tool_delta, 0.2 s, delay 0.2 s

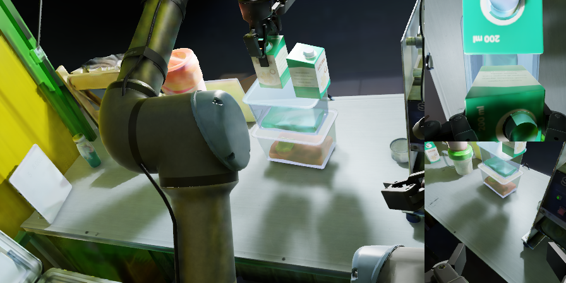R 142 509 461, -25 62 74, 95 0 32, 88. L -28 540 970, 0 100 0, -51 0 -86, 64. Camera 866, -20 60 77, 95 32 0

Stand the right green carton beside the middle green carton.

R500500500500500500499 L511499511500500501460
